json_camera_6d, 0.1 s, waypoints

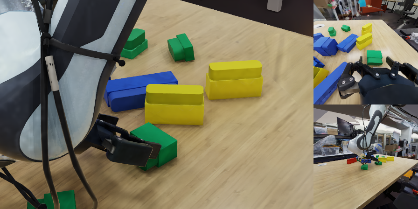R -31 47 707, 62 16 77, 68 38 -63, 88. Camera 464, 0 -84 -54
{"arm": {"position": [-0.031, 0.047, 0.707], "rotation": [0.392, -0.910, -0.132, 0.677, 0.383, -0.629], "gripper": 0.088}}

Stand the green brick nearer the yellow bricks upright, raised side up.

{"arm": {"position": [-0.020, 0.055, 0.714], "rotation": [0.420, -0.899, -0.121, 0.676, 0.399, -0.619], "gripper": 0.088}}
